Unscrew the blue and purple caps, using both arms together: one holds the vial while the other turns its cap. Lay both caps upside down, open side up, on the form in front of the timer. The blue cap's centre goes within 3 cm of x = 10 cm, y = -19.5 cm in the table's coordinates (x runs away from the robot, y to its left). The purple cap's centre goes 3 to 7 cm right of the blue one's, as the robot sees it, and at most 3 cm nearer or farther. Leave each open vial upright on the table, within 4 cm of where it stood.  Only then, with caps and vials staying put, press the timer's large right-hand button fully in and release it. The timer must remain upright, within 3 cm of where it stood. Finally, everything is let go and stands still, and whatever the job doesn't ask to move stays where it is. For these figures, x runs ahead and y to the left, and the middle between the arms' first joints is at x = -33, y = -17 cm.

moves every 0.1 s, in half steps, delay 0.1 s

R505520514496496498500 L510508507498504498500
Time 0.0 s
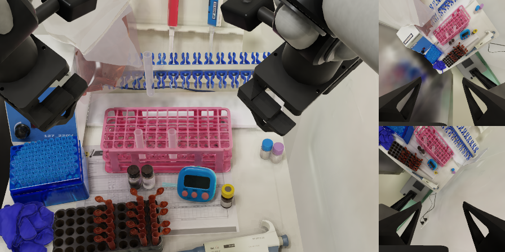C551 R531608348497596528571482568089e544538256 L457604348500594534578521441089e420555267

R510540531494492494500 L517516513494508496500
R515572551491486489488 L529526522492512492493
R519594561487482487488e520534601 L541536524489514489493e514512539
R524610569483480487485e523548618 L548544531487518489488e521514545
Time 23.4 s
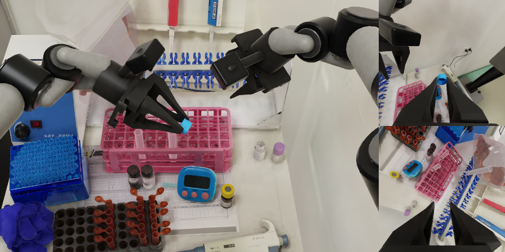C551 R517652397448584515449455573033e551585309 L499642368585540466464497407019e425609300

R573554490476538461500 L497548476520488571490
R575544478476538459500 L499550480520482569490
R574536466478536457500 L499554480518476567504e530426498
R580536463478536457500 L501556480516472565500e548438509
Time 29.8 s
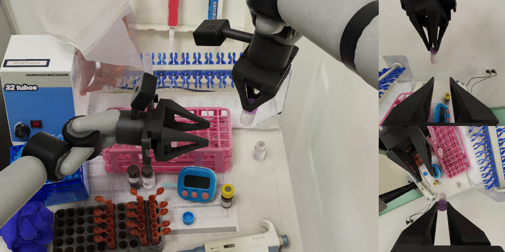C551 R524639375486599499546508588019e545560296 L509650372600498495495500400034e424627295

R477474489500512502490 L501466512498494466500
R484486493500506502490 L500478506501498482500
R492492498 L496486504500500492500
R494498498 L496490502
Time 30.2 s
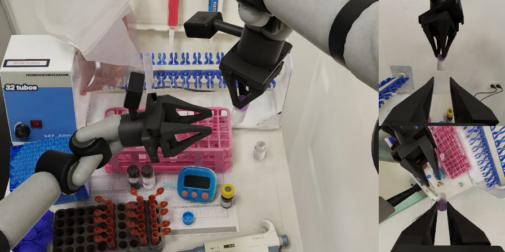C551 R521636374485599499552508585019e543559294 L510646374598479498498498400034e428634294

R494498498 L494492502
R496498498 L494492502
R496498498 L494492502
R496498498 L496494502
L498496502
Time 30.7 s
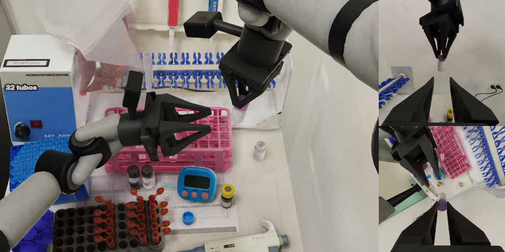C551 R521635374485599499552508585019e543558294 L509645374598478498498498400034e428634294

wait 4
L516498499
L534494500
L548494499
L554492497
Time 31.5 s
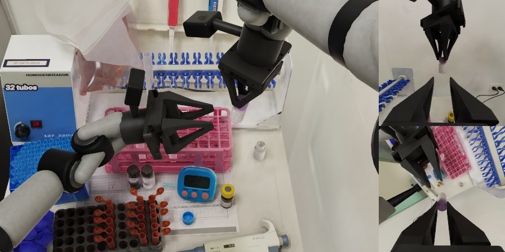C551 R521635373485599499552508585019e543558294 L511643375597477499499499400034e429635295

L550498495
L544500495
L528502496502500504478
L516504495500500504478
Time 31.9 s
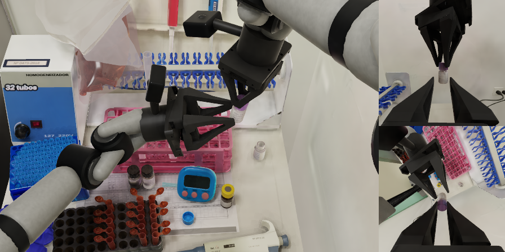C551 R521635374485599499552508585019e543558294 L519642375597476499498499400029e432635296

L508506496500500502488
L506506498500500502492
R496502498 L504508498500500502492
R496502498 L506506498500500502492
R498502498502478500490 L506506496
R498502496506456500490 L506506498
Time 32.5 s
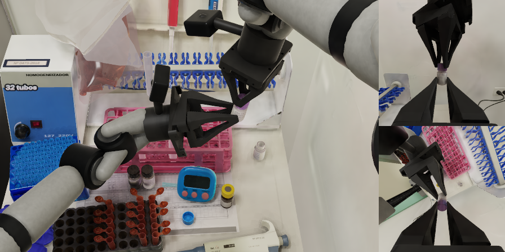C551 R521635374486599500551507586019e544558294 L520642374597477499498499400021e432635297

R498500494512424501490 L504506496
R498498494514402503490 L502502498
R500498494516392503490
R502498494518388503490
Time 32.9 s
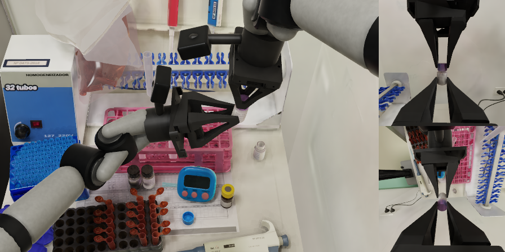C551 R521635374486599500497500600019e549557291 L520642374597477499499499400021e432635297

R502502494518386503490
R504502494518386503490
R502502498516394503490
R502506500514402505490
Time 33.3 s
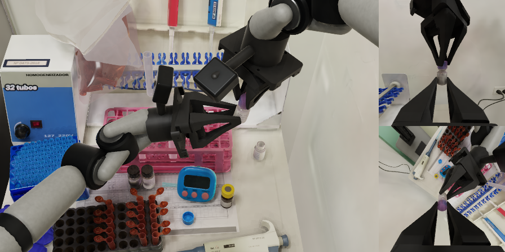C551 R522634373487599500425490565019e554560293 L521642374597478498498500400021e433635297

R498512498510422503490 L498498502
R498512498508442502490
R498508500504468502517
R496506500500488504517 L496498502
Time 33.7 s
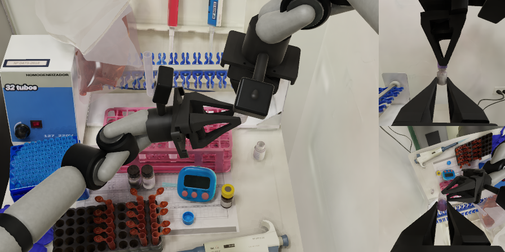C551 R522634373486599500403487519020e552565299 L521642374597478498498499400021e433635297

R498506500500496502514
hold
hold
hold
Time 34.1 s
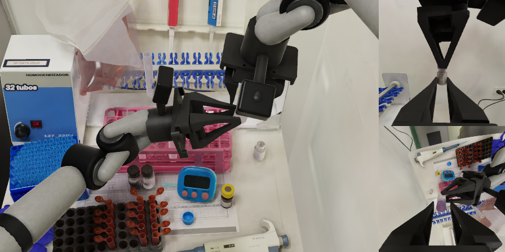C551 R521635373486599500402486516035e551566300 L521642374597478498498499400021e433635297

hold
hold
hold
hold
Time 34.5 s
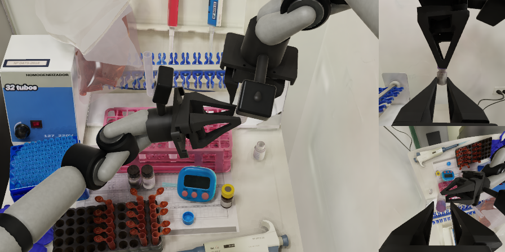C551 R521635373485599500402485516035e551566300 L521642374597478498498499400021e433635297

hold
R500508500
R500516502
R500522502
R498522502
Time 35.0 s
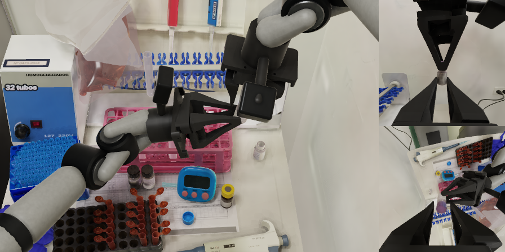C551 R521636373485599500402485515035e552567300 L521642374597478498498499400021e433635297

R498520502
R500518502
R500512502500502500477
R498508502500500500477
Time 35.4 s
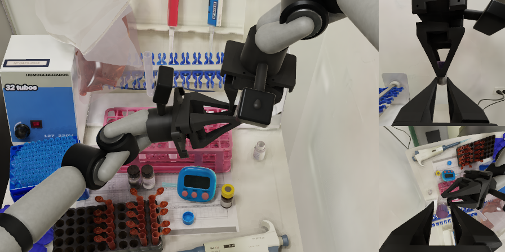C551 R521639374485599500402485516030e551568301 L521642374597478498498499400021e433635297

R498504500500500500486
R498506500500500500491
R500504500500500500492
R500504500500500500492
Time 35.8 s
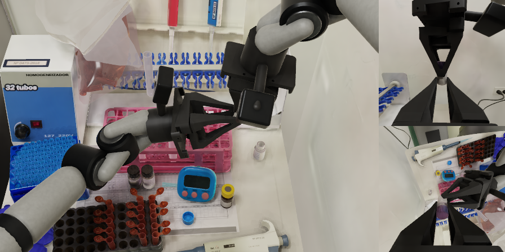C551 R521640374484599500402485516021e551568301 L521642374597478498498499400021e433635297

hold
hold
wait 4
L500500500500500500516
L500500500500500500516
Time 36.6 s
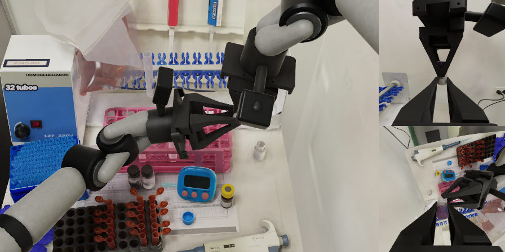C551 R521640374484599500402485515021e551568301 L521643374597478498498499400022e432635297

L500500500500500500512
hold
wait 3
R522496499498504500490 L494502502
R544494501496508498490 L486504501
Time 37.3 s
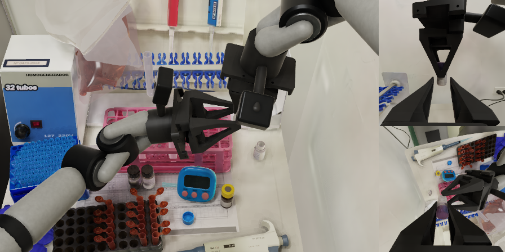C551 R521641374484599500402485516021e552569301 L521643374597478498498499400035e432635297

R548512507490532495490 L476506501
R547530515484554495490 L468508502
R541546514480564493490 L458506506
R533550512478564493490 L456502507498500496500
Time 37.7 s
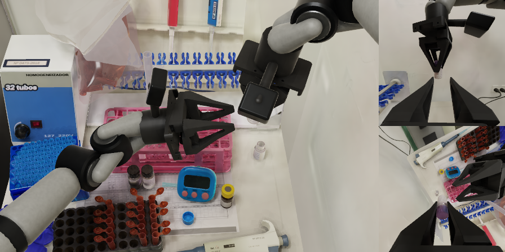C551 R528643376486599497409488540021e554570301 L518643374598478497497499400035e431635296

R533552514482566493490 L449496509496500494500
R535556518484566493490 L447492513494500492500
R537560520489566489490 L443490515493502490500
R535564524493566488490 L441490515491502487500
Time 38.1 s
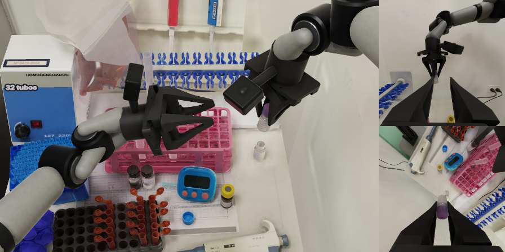C551 R534653380487599493438498578021e555573302 L509641375596473496495498400035e429634295

R532568530499566486490 L443488513489502485500
R520570533503564486490 L443488513487502485500
R524582531505562484490 L447488513485504485500
R530588534507562484490 L449488511483504483500
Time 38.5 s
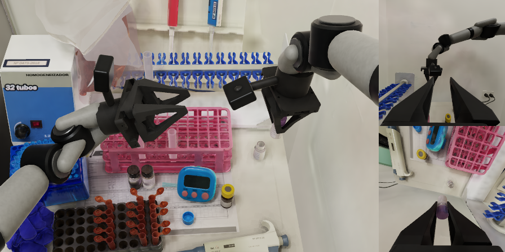C551 R541666386495600498481501598021e552579305 L499637377593463496492491401035e428635295

R519598519503538490490 L457488510485504483500
R504600504498516498490 L461490508487504485500
R496578498 L467492508489504487500
R496554498 L474492505489504487500
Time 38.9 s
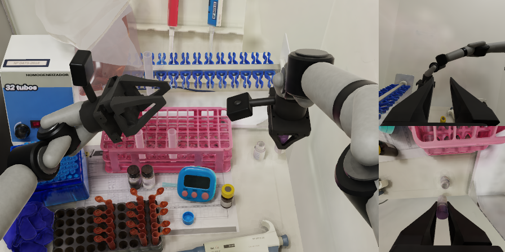C551 R545684390501600500504500600021e547590310 L491634379588453497487483402035e427635294

R498532500 L478494505490502491500
R498518504 L482494503492502494500
R500506504502500500515 L486496503496500496500
R500504502500500500515 L490500503
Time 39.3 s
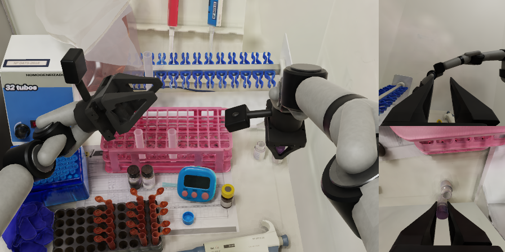C551 R545690390501600500505500600022e545595311 L489633379586449497484479404035e427635294

R502500502500500500511 L492502502
L492502502
L492502502
L492502502
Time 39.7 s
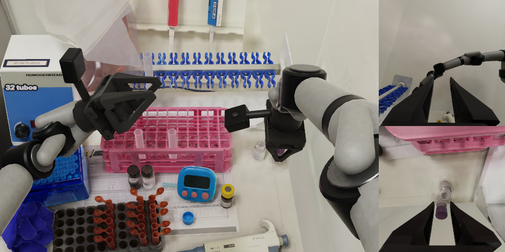C551 R545690390501600500504500600034e545595311 L488633379586448497484479404035e427635294

R500488498 L494502502
R500476500 L496502502
R498470500
R506464502
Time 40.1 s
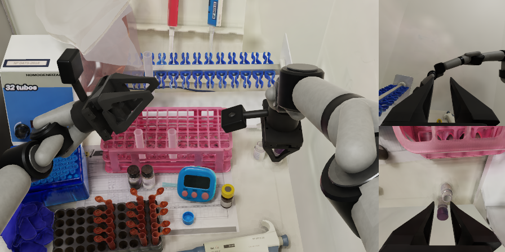C551 R543689390501600500503500600034e545594311 L487633380586448498485478404035e427635294

R508478500
R508490498
R506498496
R506500496
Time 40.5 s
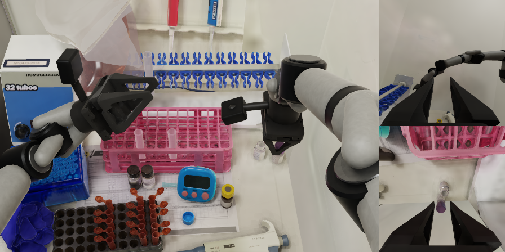C551 R543685390500600501503499600034e546592310 L487633380586448498485478404035e427635294

R506498496
R506498498
R506498498
hold
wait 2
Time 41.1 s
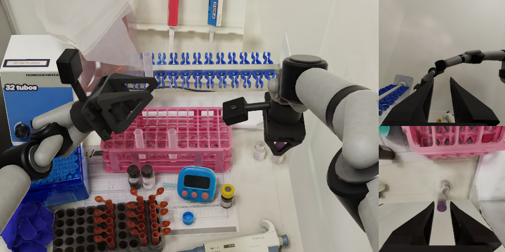C551 R544685390501600500503500600034e546592310 L487633380586448498485478404035e427635294

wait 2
R502500498
R506500498
R506500500500500500478
R504500500500500500478
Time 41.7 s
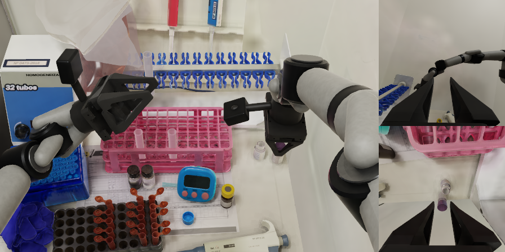C551 R544685390501600500504500600029e546591310 L487633380586448498485478404035e427635294

R500500500500500500488
R498500500500500500493
R500500500500500500493
R500500500500500500493
R500484500
R500468500
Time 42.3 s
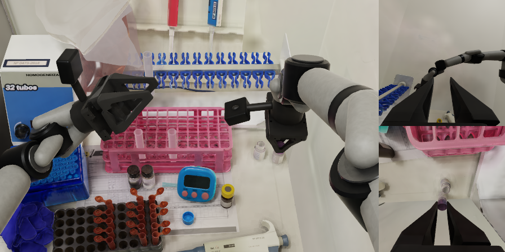C551 R544685390501600500504500600019e547591310 L487633380586448498485478404035e427635294

R494444504504496502490
R490430505506490506490
R463426514513468517490
R441430521519448525490
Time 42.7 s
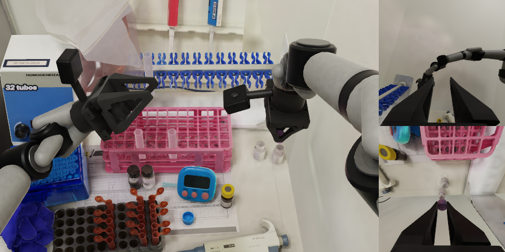C551 R542675390497600502497498600019e549585308 L487633380586448498485478404035e427635294

R425436520522440529490
R423436522522440531490
R421432518524440533490 Le502512496
R429434514524444533490 Le502512496
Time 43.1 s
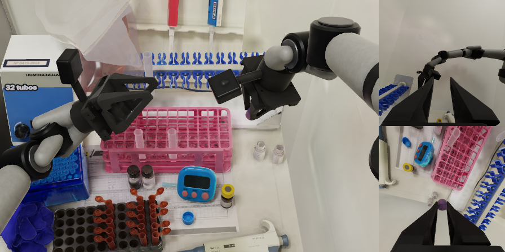C551 R527661393474596510459480589019e552581307 L487633380585448499485478404035e427635294

R426438494524446535490 L504502498
R427438482526450540490 L508500496
R420428465527452546490 L510498497
R428424458529456548490 L510494499
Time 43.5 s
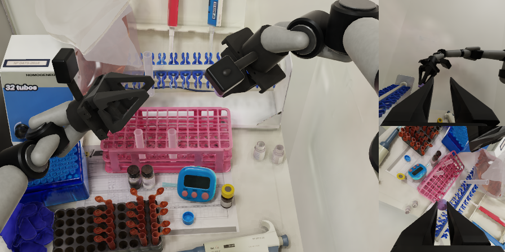C551 R512647392446583511439452563019e552582307 L486633380585448499485478403035e427636294

R435424450527460546490 L512496501
R437424448525462546490 L514496501
R448438457520470535490 L514494499
R460454470514478527490 L512494499
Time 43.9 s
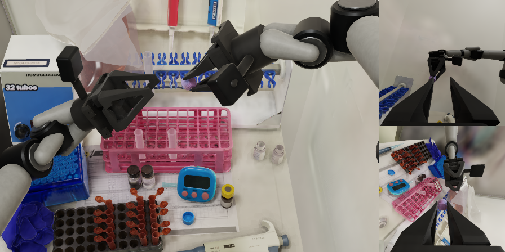C551 R500633383421561506444425535019e553581307 L488632380585448498485479403035e427636294

R477474485507488514490 L506498500
R484488491502494506490
R496496498
R498498498
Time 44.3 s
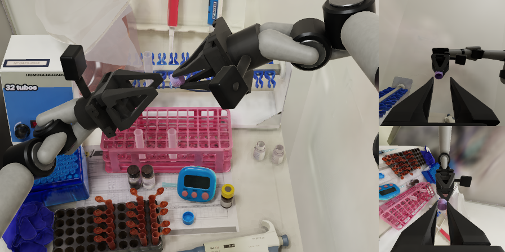C551 R496629380416554503449419528019e552580307 L489631380585448498485479403035e427636294

R496498498
R496496498
R498496498
hold
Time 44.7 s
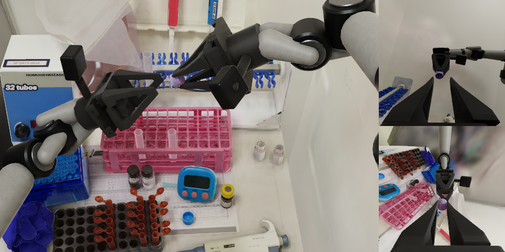C551 R496629380416554503449419528019e552580307 L489631380585448498485478403035e427636294

hold
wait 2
L510496503
L520492503
L526488501
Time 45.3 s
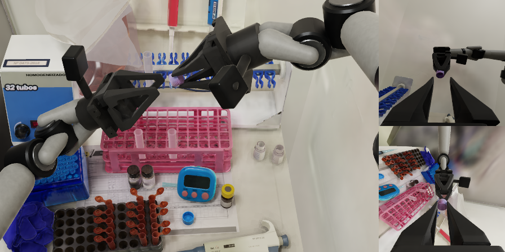C551 R496629380416554503449418527019e552580307 L490631380585448499485478404035e428636294

L526490501
L526494499
L524492501
L516494501502500500477
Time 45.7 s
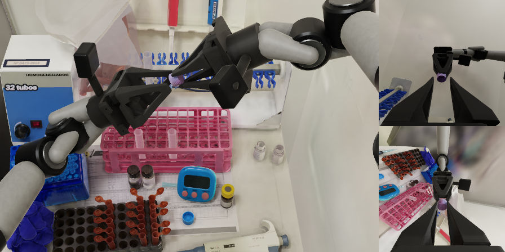C551 R496629380416554503449418527019e552580307 L495630381585448499485477404035e429637295

L508496500502500500477
L502498500500500500488
L502498500500500500494
L502498500500500500494
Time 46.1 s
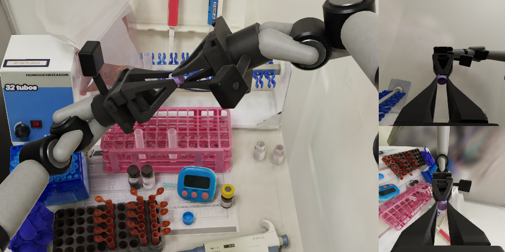C551 R496629380416554503449418527019e552580307 L496629381585448499485478404019e430636295

L500498500500500500494
L500498500502500500504
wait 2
R500500500500500500515
R498500500500500500515
R498500500500500500512
R500502502
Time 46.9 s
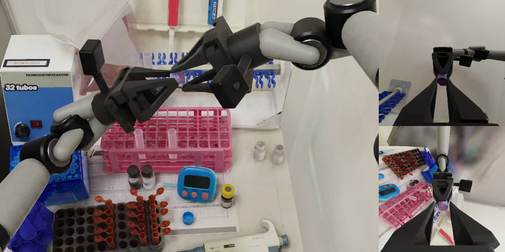C551 R496629380416554503449418527032e552580307 L496629381585448499485478403019e430636295

hold
hold
hold
L488516495504502506500
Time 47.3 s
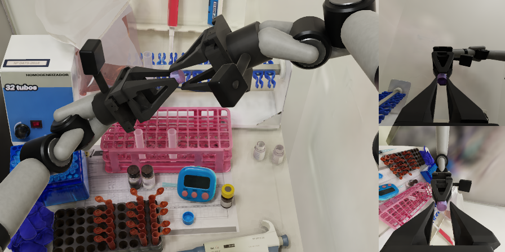C551 R496628380415553503449418527032e552580307 L496629381585448499485478403019e430636295

L476532493507504512500
R502498502 L489550483518508533500
R504494506 L508558472527514552500
R506492508500502502500 L514556467533516558500
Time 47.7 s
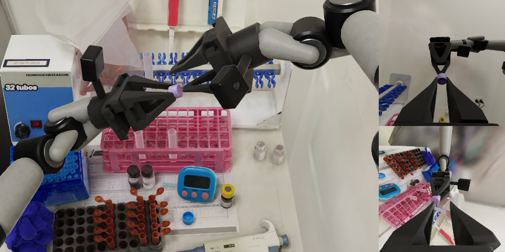C551 R496628380416554503448419527033e552581307 L496636378592462490483485403019e429634296

R504496506498502500500e510504501 L512554467535518560500
R506498506496502500500e512506503 L512558465533516562500
R508496508 L512556467533516562500
R515498513494504498500 L512550473535514562500
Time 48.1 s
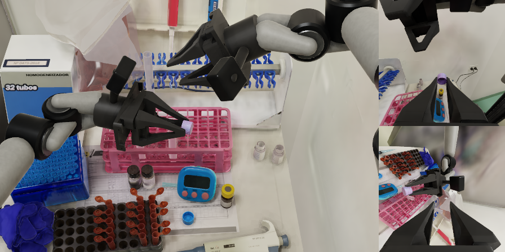C551 R495626381416554502448419527033e552581308 L501648370596506474474498404019e427625298

R513496513492504498500 L513544475535512562500
R508494508492502498505 L513538477533510562500
R508500504490500495505 L511536479530508564500
R504502502490498495500 L511532483530506566500
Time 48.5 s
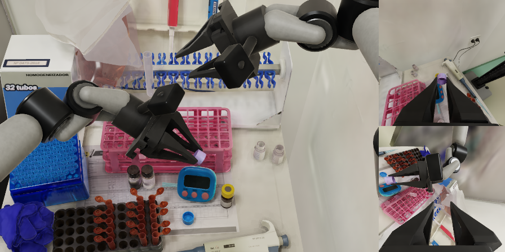C551 R498625384417556502447422532035e552583309 L505658363580552471463506407019e425612299

R502504500492498496500 L513526483530506566500
R498506498492498496500e514512505 L515522485530506566500
R498502500492498498500e516512505 L519520485530506566500e553420517
R500504498492498496500 L531518482530508564500e573426520
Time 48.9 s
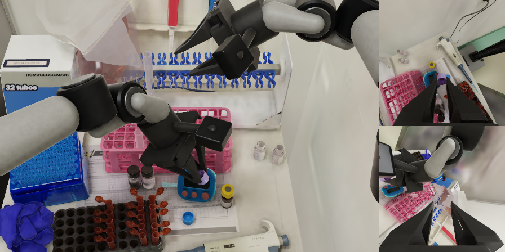C551 R498624384419558498445424535037e553585310 L506665360550584481458504409019e427600300

R508510500492500496500 L531514484530508564500
R506504502492500498500 L527538488525506552500
R502502502494500498500 L523566487520506539500
R502506504494502498500 L510574493509502521500
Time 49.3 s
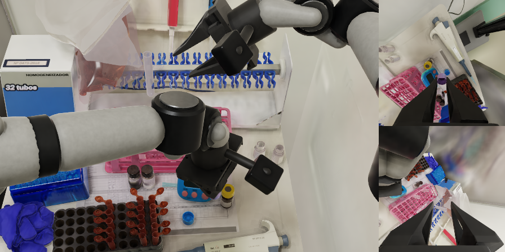C551 R498624383421561493441428536037e553586311 L512673356506600498452502412019e443589304

R502504504 L502562500502500506500
L498530506
L496510506
L496502502
